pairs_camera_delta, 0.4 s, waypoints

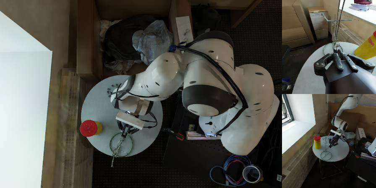R -92 226 968, -32 84 44, -92 -39 6, 15. Camera 1011, 0 -15 -99

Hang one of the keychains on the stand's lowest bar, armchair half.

position x=-4 y=+5 z=+12 rotation rx=+0.5 ry=+0.3 rz=-0.3 grip=-15
